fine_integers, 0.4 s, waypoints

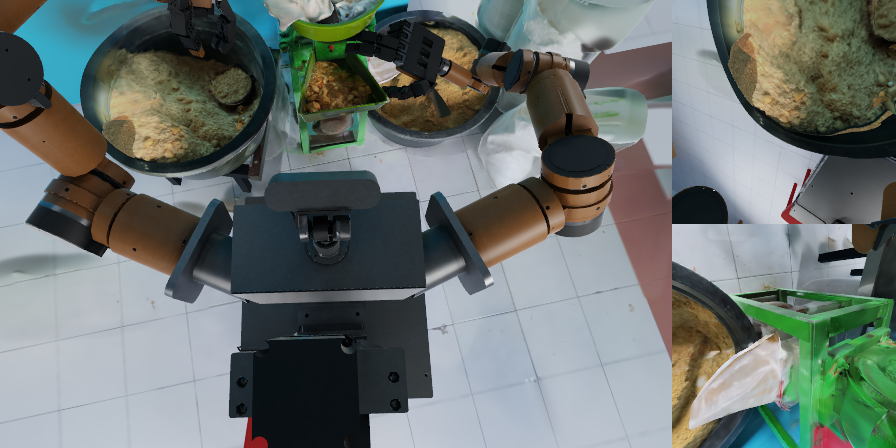R 500 -143 559, 12 64 -76, -64 -54 -55, 150, tips -96 -47 167, -185 -207 114, -162 -231 108, -37 -90 42, -19 -109 34. L 429 278 773, -64 8 -77, 71 -31 -63, 60, tips -94 72 151, -112 136 153, -84 150 151, -37 91 42, -18 109 36. Camera -221 -20 1591, 25 0 -97, -3 -100 -1
49988,-14320,55905,-22796,8853,1633,15000,-9568,-4689,16667,-18471,-20700,11373,-16161,-23107,10795,-3736,-9019,4185,-1917,-10918,3412,42919,27776,77276,-21201,-14826,6948,6032,-9427,7186,15093,-11214,13613,15266,-8417,14980,15062,-3713,9061,4210,-1786,10870,3583

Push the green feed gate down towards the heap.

50064,-13979,55621,-22764,8881,1656,15000,-9585,-4706,16661,-18485,-20719,11378,-16216,-23150,10725,-3736,-9019,4184,-1917,-10917,3411,42893,27761,77286,-21194,-14827,6969,5966,-9371,7198,15077,-11230,13632,15266,-8361,14898,15038,-3727,9091,4234,-1813,10893,3545
